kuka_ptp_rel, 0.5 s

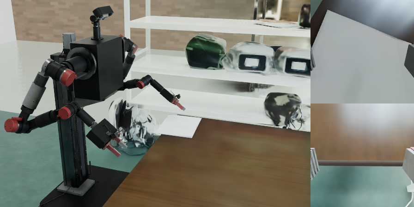R joints 66 -70 -71 -136 28 64 1, 310 -389 101, 78 3 -63, 3 -100 -1, 70. L joints -61 -83 124 -138 31 55 -51, 406 303 72, 83 -16 -53, 10 -90 42, 70. Camera 948 -1675 849, -32 88 -34, 94 34 0

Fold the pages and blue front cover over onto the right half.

L: PTP_REL {A1 33.57, A2 -9.55, A3 -16.10, A4 7.10, A5 -7.16, A6 -58.23, A7 -10.12}
